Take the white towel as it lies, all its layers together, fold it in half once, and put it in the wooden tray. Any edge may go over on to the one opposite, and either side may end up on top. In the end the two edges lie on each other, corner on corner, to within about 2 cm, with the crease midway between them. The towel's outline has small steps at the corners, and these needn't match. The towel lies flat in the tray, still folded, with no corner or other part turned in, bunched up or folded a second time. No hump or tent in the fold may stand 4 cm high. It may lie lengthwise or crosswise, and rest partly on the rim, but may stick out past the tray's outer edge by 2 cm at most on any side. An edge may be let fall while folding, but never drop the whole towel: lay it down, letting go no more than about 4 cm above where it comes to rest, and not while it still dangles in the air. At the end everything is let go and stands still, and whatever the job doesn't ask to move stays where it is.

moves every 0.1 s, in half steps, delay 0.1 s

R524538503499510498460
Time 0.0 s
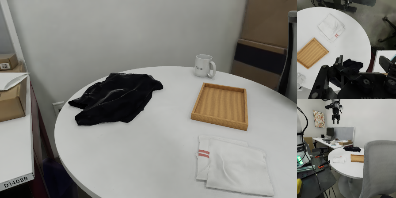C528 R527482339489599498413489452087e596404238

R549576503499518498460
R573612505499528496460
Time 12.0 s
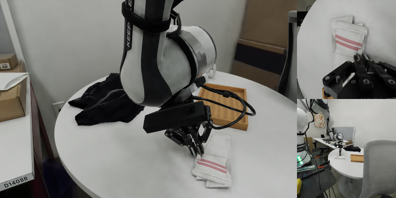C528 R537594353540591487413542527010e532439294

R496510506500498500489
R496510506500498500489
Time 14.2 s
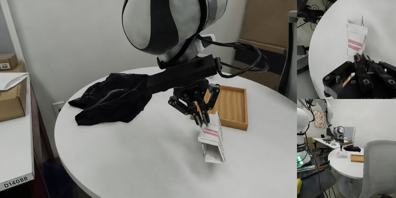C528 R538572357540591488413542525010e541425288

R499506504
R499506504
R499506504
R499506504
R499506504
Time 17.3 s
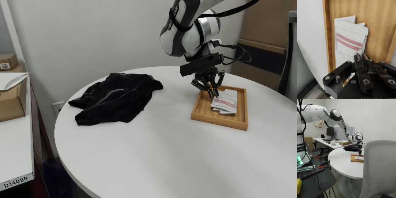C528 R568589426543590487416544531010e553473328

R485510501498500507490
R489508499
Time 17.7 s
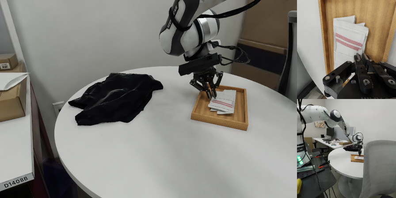C528 R566590426540591486415542532010e553475329

hold
R501498497498498501514
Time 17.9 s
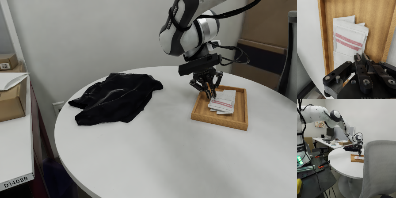C528 R566590426540591486415542531010e553475329

R501498497500498500514
R502498499500500500514
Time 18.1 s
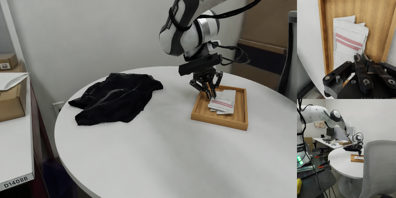C528 R566590426540591486415542531017e553475329

R502498499500500500506
hold
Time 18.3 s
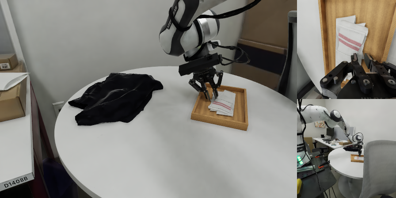C528 R566590426540591486415542530024e553475329

hold
R499476498
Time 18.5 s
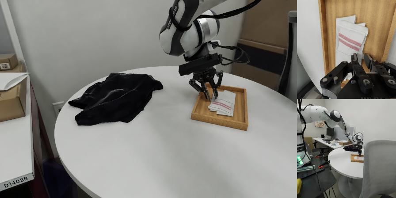C528 R566590426540591486415542530024e553475329

R499454498
R497420499
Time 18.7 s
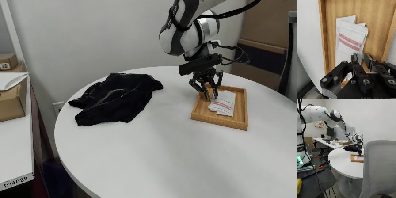C528 R566590426540591487414542531024e553474329

R497392497
R494366494499500498540
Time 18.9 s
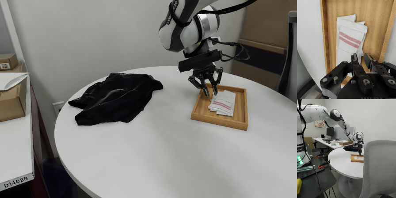C528 R565584428539591487414541531024e554471328

R492354490499500496540
R491358484498500494540
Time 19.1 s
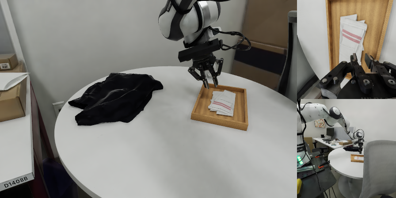C528 R564574429538592487414540531035e554466327

R490368482498500494540
R498410482497498492540
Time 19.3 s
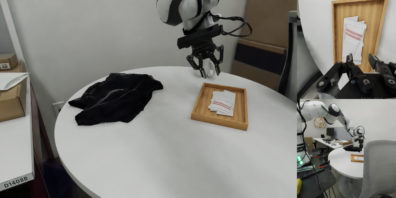C528 R562564429537592487414540531053e554461326

R506450481497498492534
R513480481497498492525
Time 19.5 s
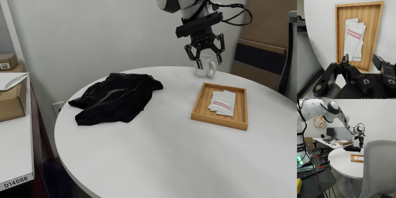C528 R561559429537592487414539531066e554459325

R515494482497500492517
R516496484499500492508
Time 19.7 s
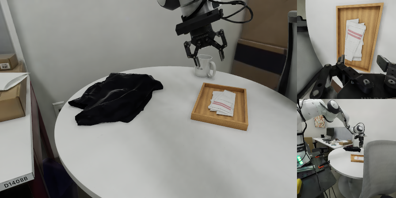C528 R561559429537592486414540531087e554458325

R513492487499498492500
R509490491500500494500
